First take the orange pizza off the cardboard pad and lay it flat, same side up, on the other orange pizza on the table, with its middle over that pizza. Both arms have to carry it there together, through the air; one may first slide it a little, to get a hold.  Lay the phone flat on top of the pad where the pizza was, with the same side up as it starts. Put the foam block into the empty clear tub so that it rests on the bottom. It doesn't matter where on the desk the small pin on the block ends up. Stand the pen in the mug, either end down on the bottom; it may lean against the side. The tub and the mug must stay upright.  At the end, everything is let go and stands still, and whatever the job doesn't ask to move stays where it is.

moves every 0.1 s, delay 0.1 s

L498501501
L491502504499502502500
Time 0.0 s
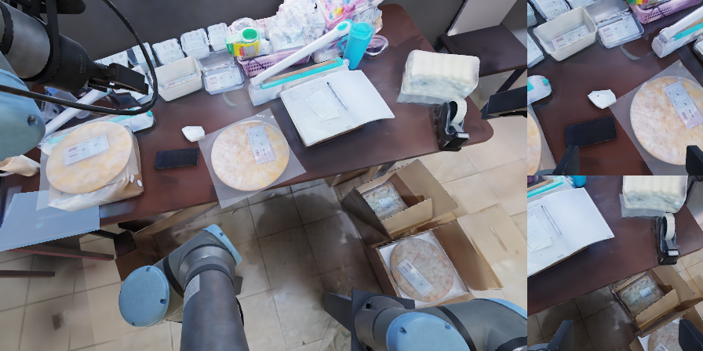C566 R594586310508588547599500484088 L425587338508588547599500484088

L481505510498504504500
L470507515497506506500
L460510519497508507500
L451513521496510509500
L442517522495512510500
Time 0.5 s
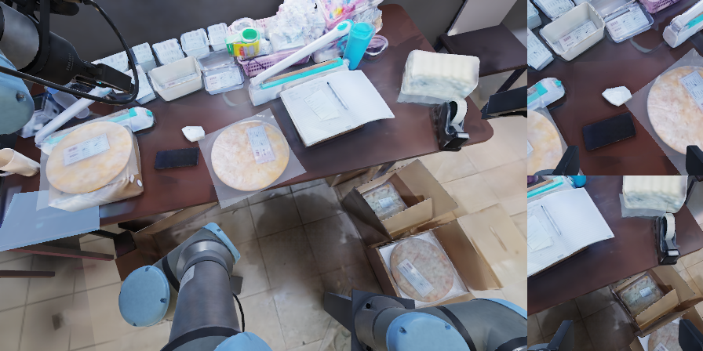C566 R594586310508588547599500484088 L414590343505590543597506475088

L434521522493514511500
L427526521492515510500
L422530520491517510500
L418535516491517510500
L415539512490519509500
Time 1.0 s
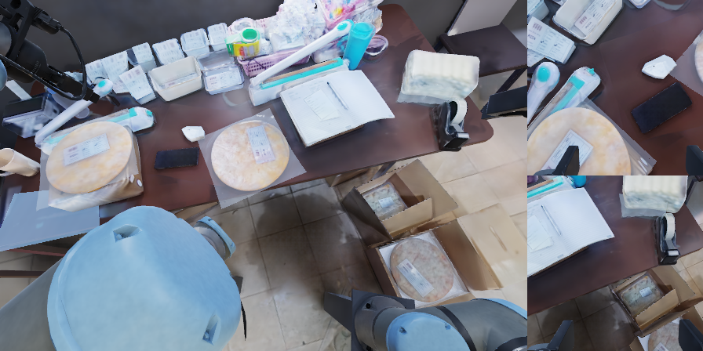C566 R594586310508588547599500484088 L382602352499595531586517452088

L413544507490519508500
L413547502489520507500
L415551497489520506500
L418553492489520505500
L422554488490519503500
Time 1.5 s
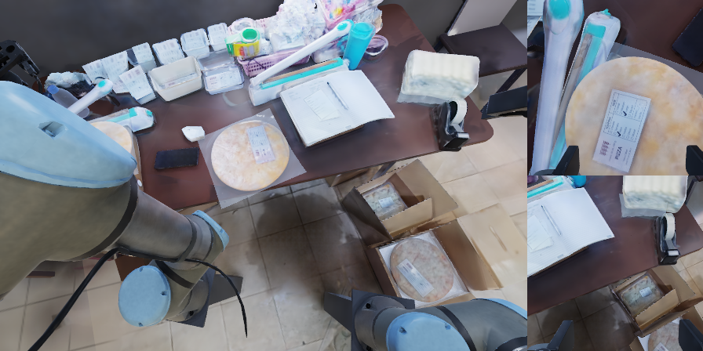C566 R594586310508588547599500484088 L342623353495599515564515425088

L427554484490518502500
L434552481490517501500
L441550480491516501500
L449545480492514500500
L458540481494512499500
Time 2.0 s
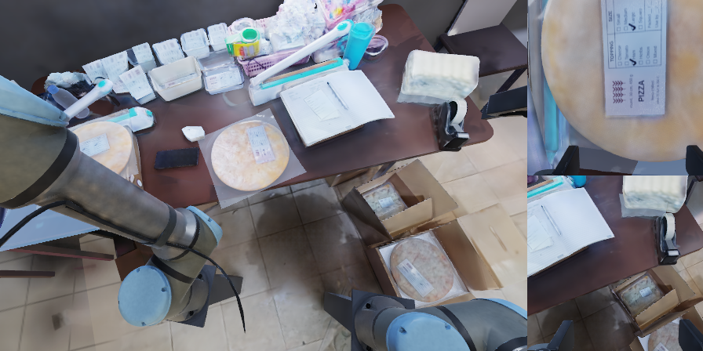C566 R594586310508588547599500484088 L312647344495600501540503409088

L467533483495510499500
L476525487496508499500
L484515493498505500500
L493506497
L497501499
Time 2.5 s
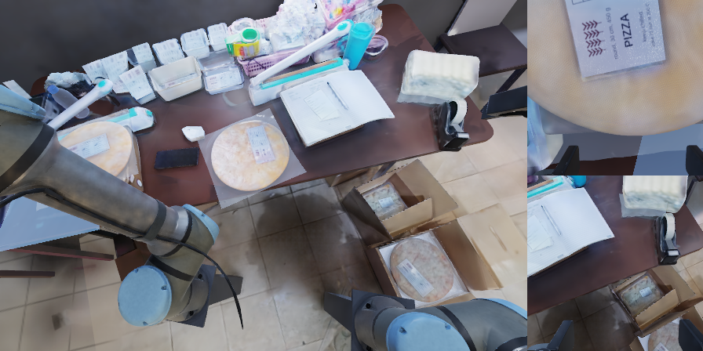C566 R594586310508588547599500484088 L300659338496600495528496404088

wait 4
R498499503
R491496511500499502500
R480492524500498504500
R468489539500496506500
R455487551499495507500
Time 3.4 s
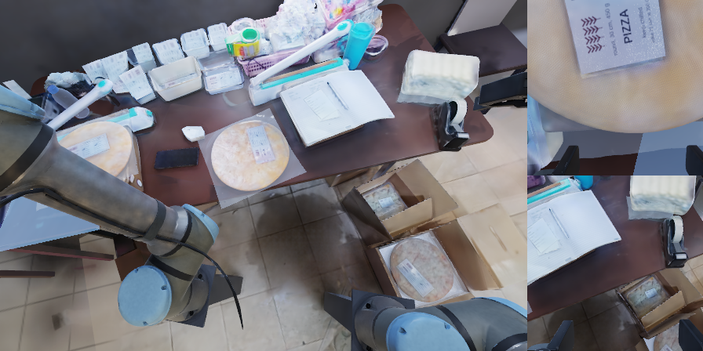C566 R589584315504588547599503485088 L299659338496600495528496404088

R443487561499493508500
R430488568498493510500
R417492574498492511500
R403496578497491512500
R389503579496490513500
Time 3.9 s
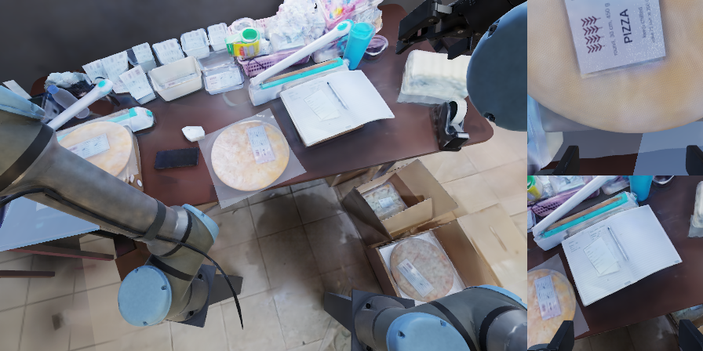C566 R558580344486589544598517496088 L299659338496600495528496404088

R378511577494490513500
R367520571493490514500
R357529563492489513500
R407522536495493508500
R403528529494493508500
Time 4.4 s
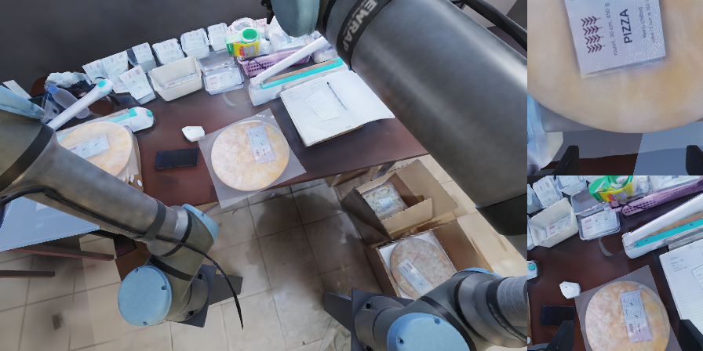C566 R500587376462587530592537509088 L299659338496600495528496404088

R386538526493492509500
R399534522494493508500
R403539512494493507500
R390548505492492508500
R404543503493492506500
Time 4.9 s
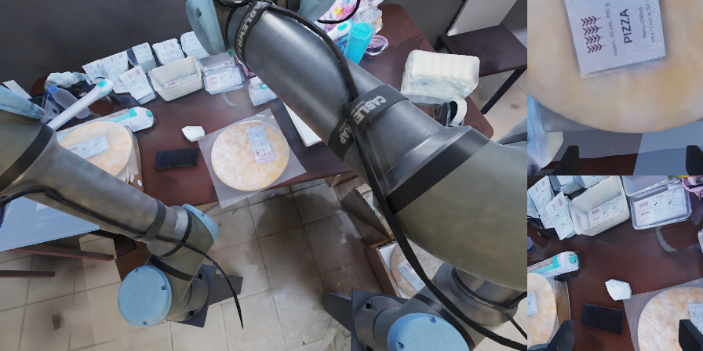C566 R456602384449584517586549514088 L299659338496600495528496404088

R409547494493493506500
R401555486492492506500
R371576474489490508500
R386574467489490506500
R401571461490491505500
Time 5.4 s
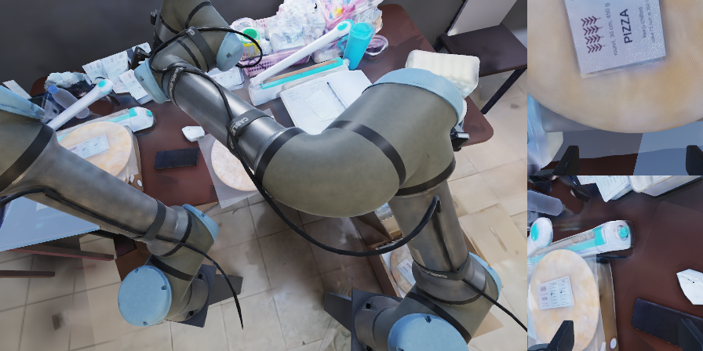C566 R406629378439579497578560518088 L299659338496600495528496404088

R416566460491492504500
R432558461492494504500
R447547466493495503500
R463535473495496502500
R478522484497497501500
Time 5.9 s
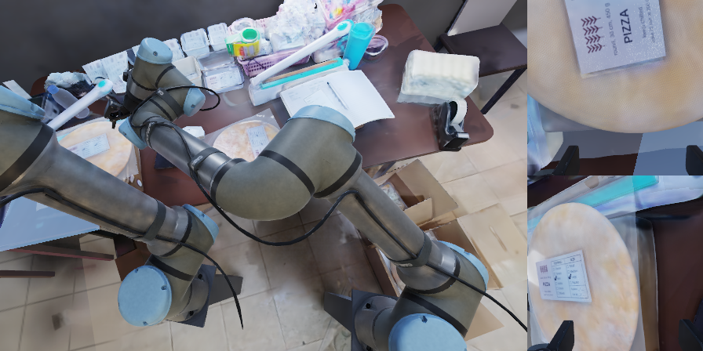C566 R372656360436574480572567518088 L299659338496600495528496404088

R490510493
R497503498
hold
hold
hold
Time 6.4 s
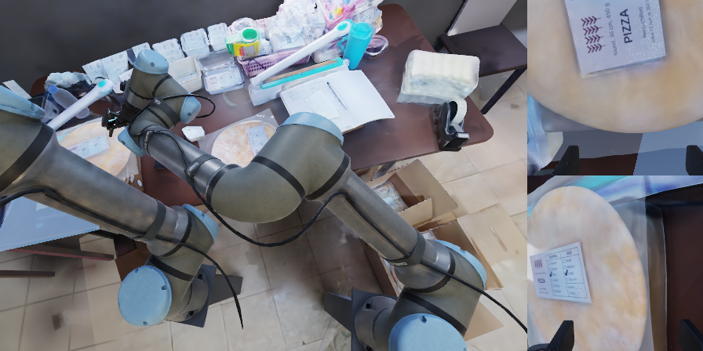C566 R369660357436573478571568518088 L299659338496600495528496404088

hold
R496505499500500500460 L500502500
R493510498500500500460 L500504500
R494509498501500500460 L500504500
R497511499501500500470 L500509499
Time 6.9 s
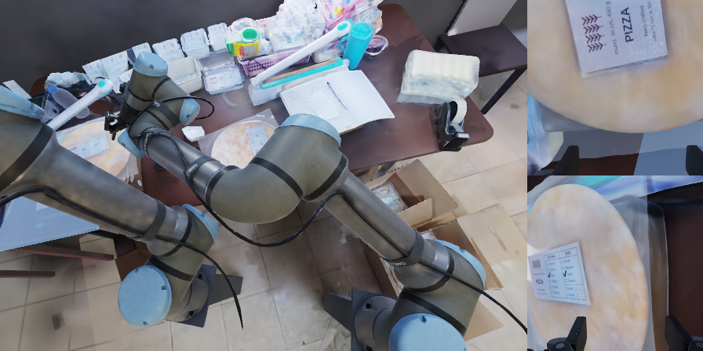C566 R367662357435573478571568518061 L299660338496600495528497404088

R499513500500500500486 L500513498
R499510500500500500493 L500517498
R500508500 L501516499
R500505501 L501515499
R500507500 L501513499
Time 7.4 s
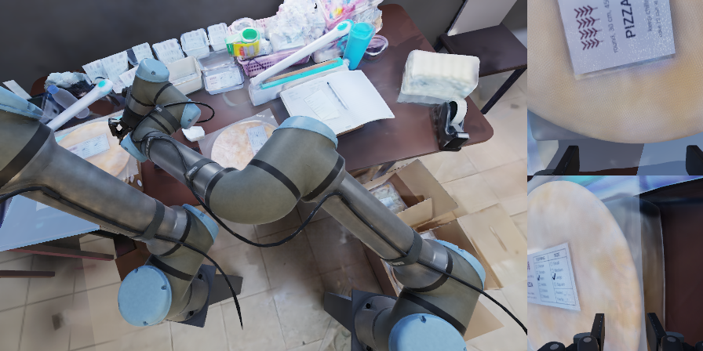C566 R366665357435573478571568518039 L299666338496600495528497404087

R495507499 L503508500
R490504497 L506504501
R488502497 L507501502
R490501497 L506499502
R494501499 L505498502
